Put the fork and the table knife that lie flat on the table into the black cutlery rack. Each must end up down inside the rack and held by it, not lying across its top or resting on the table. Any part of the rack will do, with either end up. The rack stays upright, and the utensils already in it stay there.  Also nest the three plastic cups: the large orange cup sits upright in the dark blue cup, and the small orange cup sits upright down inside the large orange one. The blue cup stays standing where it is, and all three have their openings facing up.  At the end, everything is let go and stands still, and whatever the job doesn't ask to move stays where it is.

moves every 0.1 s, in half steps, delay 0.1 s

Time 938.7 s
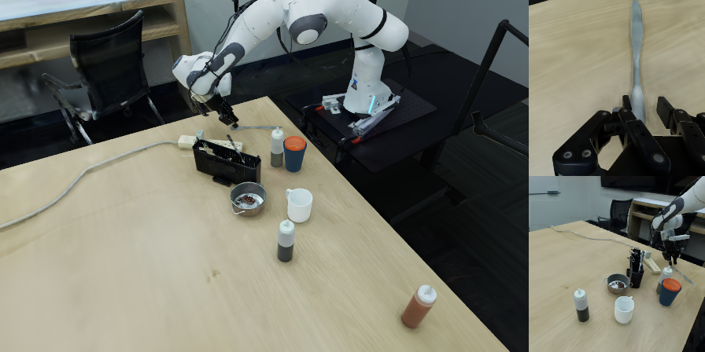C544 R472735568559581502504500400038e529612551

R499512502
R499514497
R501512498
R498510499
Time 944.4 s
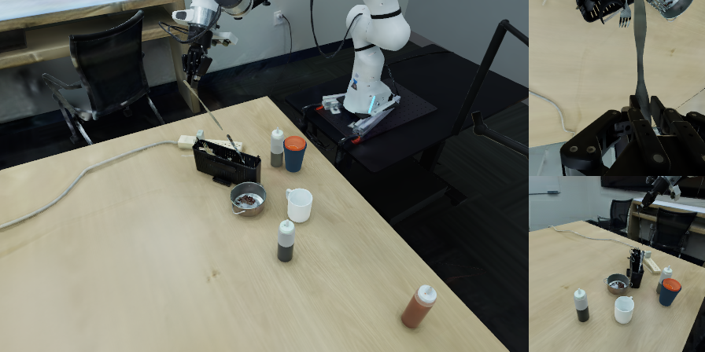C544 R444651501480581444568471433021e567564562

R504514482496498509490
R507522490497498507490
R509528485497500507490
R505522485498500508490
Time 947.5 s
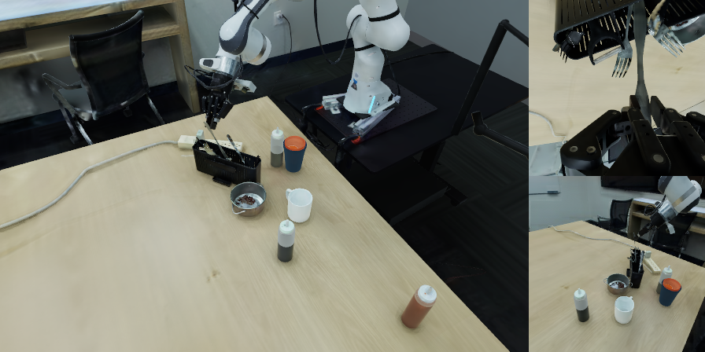C544 R456685494472575440573476436021e562568556

R508518502
R508516502
R506510501
R504510500
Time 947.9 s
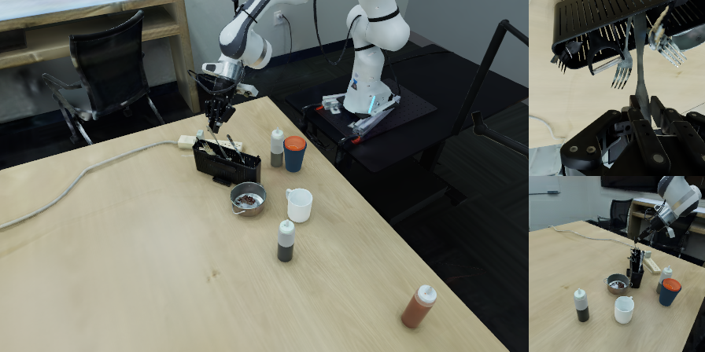C544 R457689494472575440573476436021e561569555

R504512500
R506514501
R504512502
R502504501499500502514
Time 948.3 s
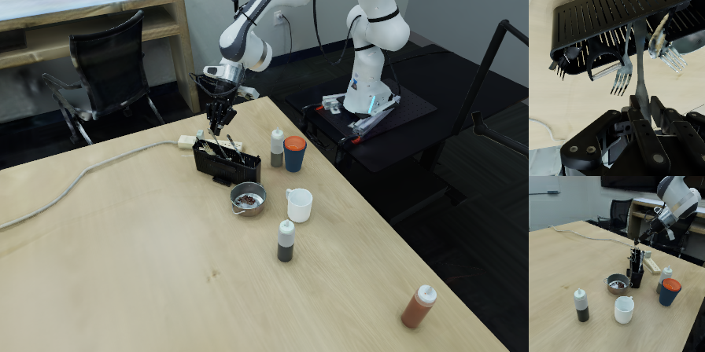C544 R458692494472575440573476436021e560570555

R502502501499498502513
R502498501500500500513
R502500501500500500506
hold
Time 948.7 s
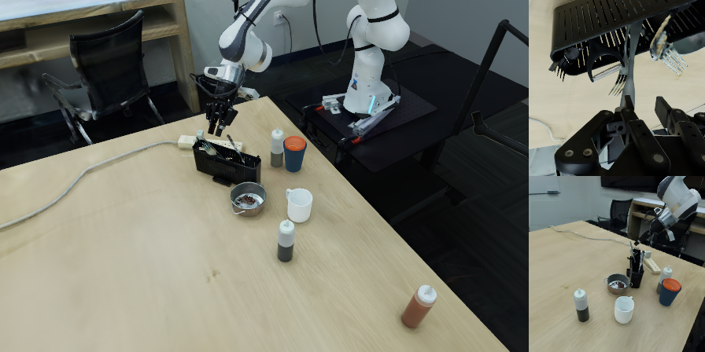C544 R458692494472575440573476436034e560570555

hold
R507486512
R512472521
R515442529500500500540
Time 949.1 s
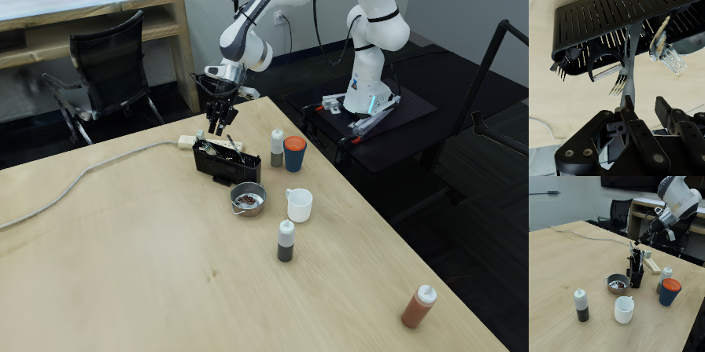C544 R458691495471575440573477436034e561569556

R516428527499500497540
R513420519499498497540
R511424514501498498540
R507444508501500498532
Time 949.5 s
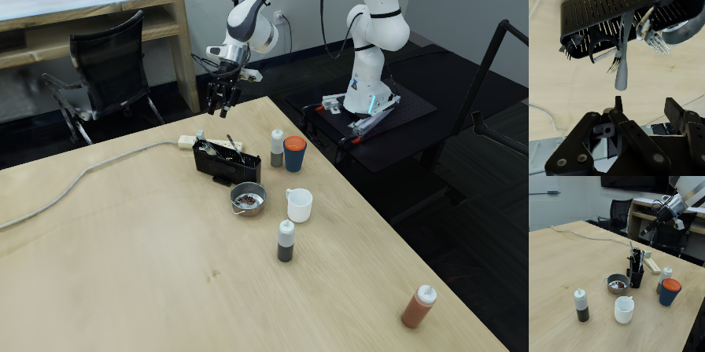C544 R460675500472574439573476436061e570563562

R506462505501500498522
R505488504501500498513
R501496503
hold
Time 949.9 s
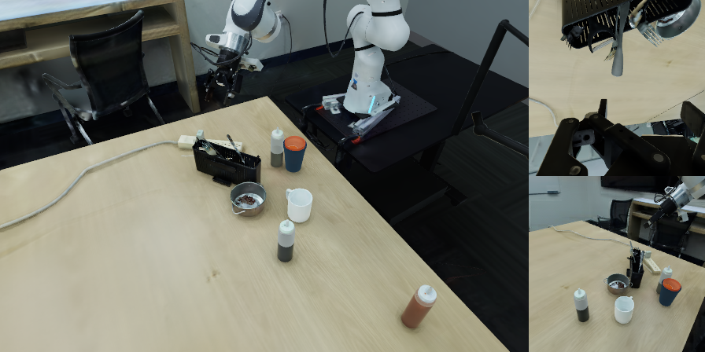C544 R461668501472574439573476436088e574560565

hold
hold
hold
hold
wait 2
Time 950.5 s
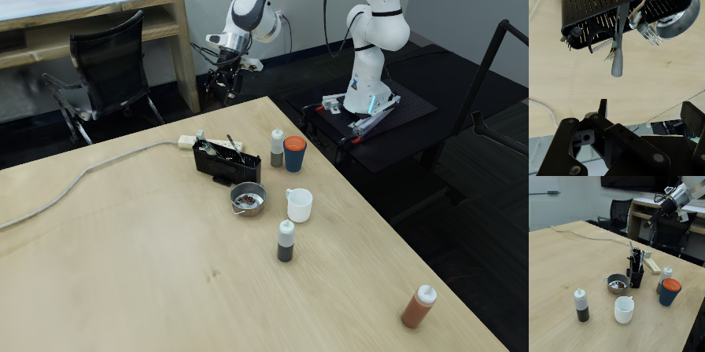C544 R461668501472575440573476436088e574560565

hold
hold
hold
hold
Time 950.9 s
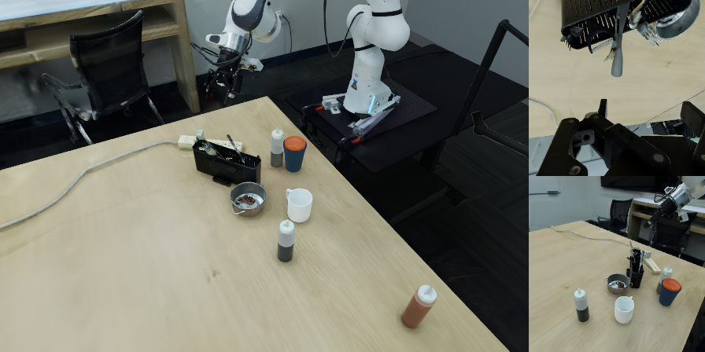C544 R461668501472575440573476436088e574560565

hold
hold
hold
hold
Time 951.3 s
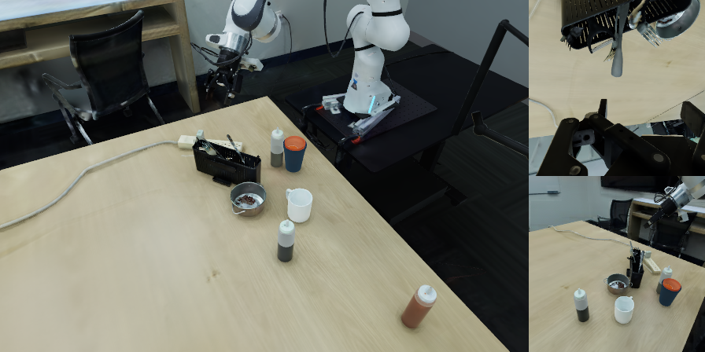C544 R461668501472575440573476436088e574560565

done
